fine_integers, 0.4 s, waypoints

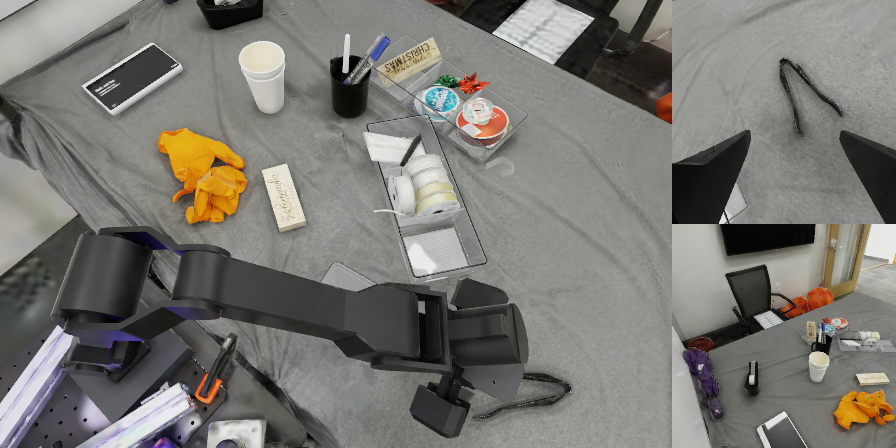R 317 -414 116, 39 -45 -80, -92 -25 -31, 82. Camera 115 -331 725, 35 29 -89, 64 -77 0
31679,-41400,11594,22200,-18536,9469,8213

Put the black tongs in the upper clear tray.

32562,-47085,7466,23725,-11082,10057,8516
